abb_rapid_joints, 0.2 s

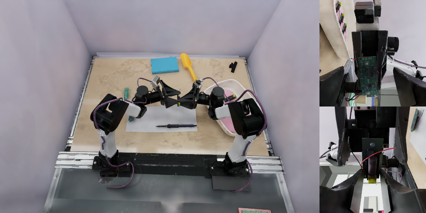R joints 15 107 40 69 -65 93, 303 -44 180, 16 99 0, -3 0 -100, 29. L joints -28 110 45 64 41 -91, 331 -28 177, 36 -93 -1, 3 -1 100, 85. Camera -163 24 977, 47 4 -88, 5 -100 -2
T_ROB_R: MoveAbsJ [15.3,107.4,40.0,68.8,-65.4,92.5], vmax, fine, tool0;
T_ROB_R: g_MoveTo 28.8;
T_ROB_L: MoveAbsJ [-28.3,109.7,45.1,64.3,40.9,-90.6], vmax, fine, tool0;
T_ROB_L: g_MoveTo 85.0;

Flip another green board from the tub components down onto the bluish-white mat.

T_ROB_R: g_MoveTo 10.2;
T_ROB_L: g_MoveTo 44.9;
